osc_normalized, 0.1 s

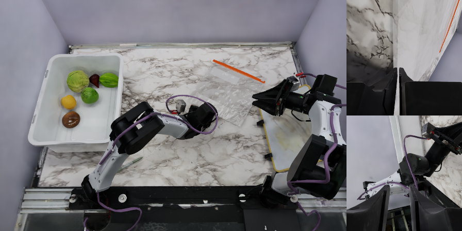R 283 -257 240, 53 81 -25, -16 -19 -97, 30. L 360 -130 18, 76 -28 -58, 53 -25 81, 5. Camera -195 16 970, 50 2 -87, 0 -100 -2

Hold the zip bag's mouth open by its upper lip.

[0.000, 0.000, 0.000, 0.000, 0.000, 0.000, 0.34, -0.002, 0.001, -0.005, 0.000, 0.000, 0.000, 1.00]
